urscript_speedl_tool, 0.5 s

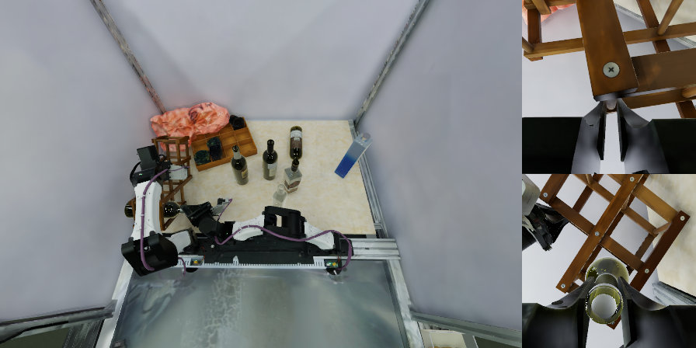R -336 821 279, -66 12 74, -1 98 -17, 28. L -484 742 427, -38 75 54, -3 58 -82, 12. Camera 973, -2 88 47, 100 2 0

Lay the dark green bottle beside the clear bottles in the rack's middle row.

speedl(in_tool([-0.001, 0.006, 0.001, 0.00, 0.01, 0.02]), a=5) # right
rq_move(0) # right
speedl(in_tool([0.000, 0.000, 0.000, 0.00, 0.00, -0.01]), a=5) # left
rq_move(255) # left
